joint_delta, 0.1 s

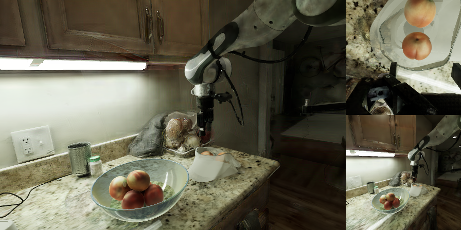R joints -19 35 -14 -83 11 118 -38, 620 -353 152, 0 0 -100, -3 100 0, 78. Camera 319 400 380, 52 -84 -17, -85 -52 -7

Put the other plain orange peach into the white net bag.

R501498499495501503499499
